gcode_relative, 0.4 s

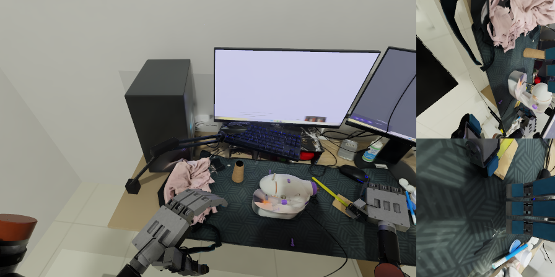R 530 -586 19, 13 -22 -97, -48 84 -26, 30, tips -98 -66 136, -97 -108 134, -71 -124 130, -45 -140 127. L 344 23 155, 0 -42 -91, 99 -10 5, 145, tips -105 36 147, -158 206 126, -127 222 126, -95 235 127. Base. Camera 128 1 743, 75 1 -66, 0 -100 -1

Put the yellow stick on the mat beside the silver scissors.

T1 G91 G1 X3.6 Y2.2 Z-0.1 A0.0 B0.0 C0.0 S34.0
T2 G91 G1 X0.0 Y0.0 Z0.0 A0.0 B0.0 C0.0 S144.5
